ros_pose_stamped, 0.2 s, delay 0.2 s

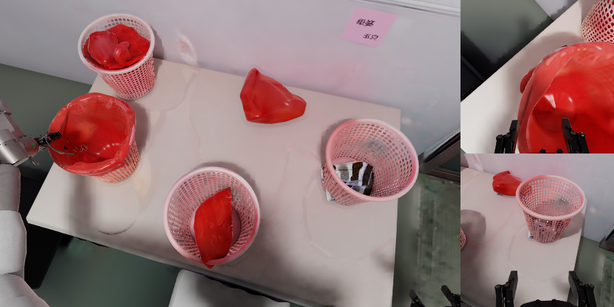R 266 -442 429, 77 30 -56, 37 -93 2, 70. L 440 684 308, 46 24 -85, 72 -67 20, 59. Camera 153 9 1256, 38 10 -92, 25 -97 0
right_pose: {position: {x: 0.2663, y: -0.4423, z: 0.4293}, orientation: {x: -0.866, y: -0.172, z: -0.462, w: 0.081}}
right_gripper: {position: 0.0702}
left_pose: {position: {x: 0.4405, y: 0.6837, z: 0.3083}, orientation: {x: -0.872, y: -0.409, z: -0.271, w: 0.013}}
left_gripper: {position: 0.0585}

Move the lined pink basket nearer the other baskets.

left_pose: {position: {x: 0.4339, y: 0.6879, z: 0.3063}, orientation: {x: -0.872, y: -0.408, z: -0.270, w: 0.012}}
left_gripper: {position: 0.0598}
